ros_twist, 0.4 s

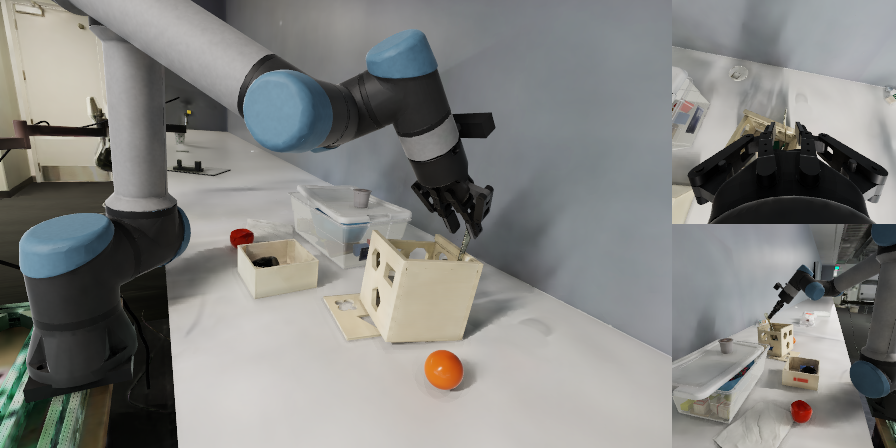R 566 -224 193, 59 3 -81, 16 -98 9, 32. Camera 125 -628 356, 44 85 -30, 90 -44 8

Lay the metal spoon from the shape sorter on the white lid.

twist: {linear: {x: 0.024, y: 0.000, z: -0.034}, angular: {x: 0.00, y: 0.00, z: 0.00}}
gripper: {position: 0.032}
